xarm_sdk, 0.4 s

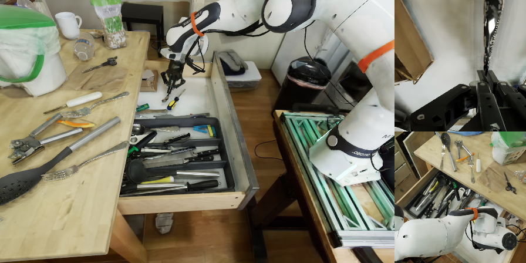R 596 -452 -163, 26 26 -93, -95 25 -20, 4. Camera 499 358 457, -6 -66 -75, -100 0 7
arm.set_servo_cartesian([596.2, -451.8, -163.2, -167.9, 18.3, -100.7])
arm.set_gripper_position(40)

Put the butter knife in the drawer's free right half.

arm.set_servo_cartesian([611.2, -456.2, -170.7, -165.6, 19.6, -100.3])
arm.set_gripper_position(1)
